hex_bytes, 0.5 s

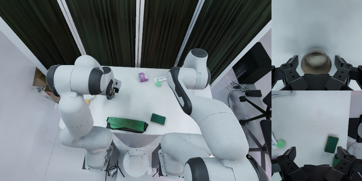R 287 829 458, 1 100 -2, -7 -2 -100, 85. L -177 1112 574, 0 100 0, -20 0 -98, 76. Camera 1141, 1 88 48, 100 -2 0

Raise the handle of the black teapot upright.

8008008008008008000018007FF6A37FC8038021BB
